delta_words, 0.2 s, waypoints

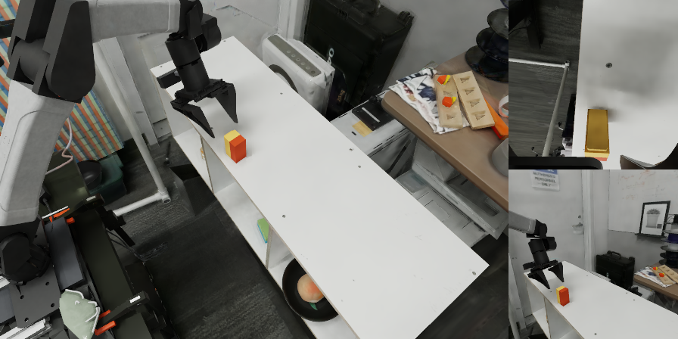R -69 513 462, 28 89 -35, 73 3 68, 64. Camera 897, 0 83 56, 100 0 0

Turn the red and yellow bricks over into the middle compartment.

R right 9 down 17 near 4 tipaway 1 cw 1 close 1
